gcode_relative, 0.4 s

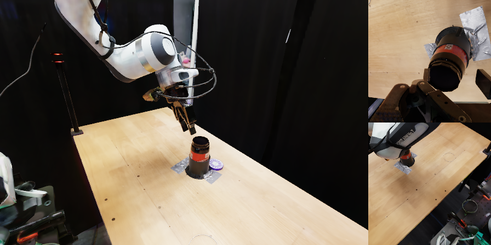R 632 138 170, 18 -37 -91, 18 92 -34, 62. Camera 307 -316 487, 49 74 -46, 84 -54 4

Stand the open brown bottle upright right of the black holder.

G91 G1 X16.8 Y-25.6 Z-33.2 A10.9 B6.1 C-3.2 S84.0
